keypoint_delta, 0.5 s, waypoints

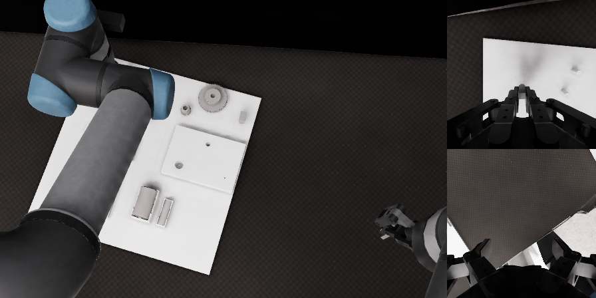R 270 801 80, 1 100 -1, 75 -1 -66, 85. L -242 1060 456, 0 100 0, 98 0 -19, 9. Camera 1111, 0 96 28, 100 0 0

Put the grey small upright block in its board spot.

R500500500 L463495416510493461528498461
